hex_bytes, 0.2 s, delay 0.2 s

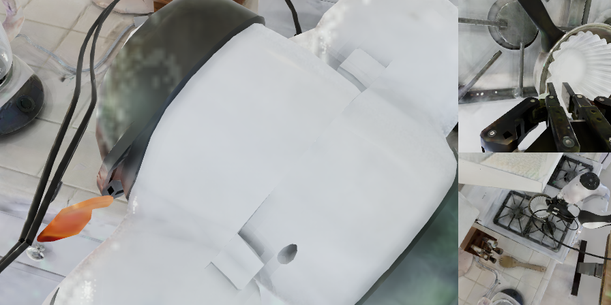R 181 757 717, 7 96 29, 24 -30 93, 15. Camera 852, 1 73 68, 100 -1 0

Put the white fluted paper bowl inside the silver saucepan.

7FA8027A9800800800C56
